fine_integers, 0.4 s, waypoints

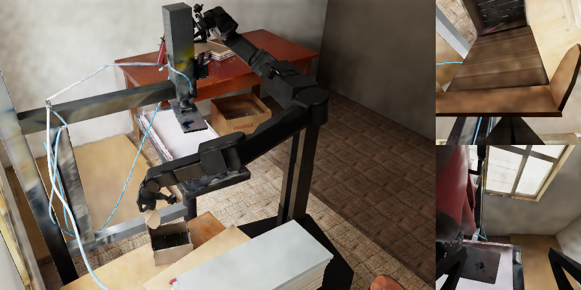R 345 -303 764, 92 0 -39, 11 -96 26, 99. L 682 191 286, 32 -16 -93, 30 95 -6, 0. Camera 784 1314 1330, -28 -78 -56, -94 34 0
34493,-30336,76429,24681,3572,16444,9901,68157,19060,28604,4124,27617,-1647,0

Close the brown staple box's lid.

34493,-30336,76429,24681,3572,16444,9900,68666,20184,25121,1133,28496,-1896,0
